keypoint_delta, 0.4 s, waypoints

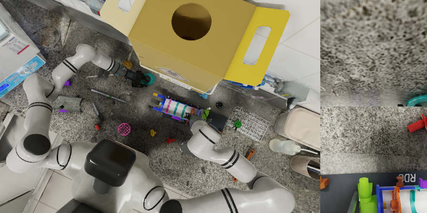R 149 810 45, 8 97 24, -94 0 33, 14. L -79 914 221, 67 71 -22, 31 0 95, 21. Camera 933, 0 99 11, 100 0 0

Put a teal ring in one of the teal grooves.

R499501499506499501497499504 L500501499494500482507500521
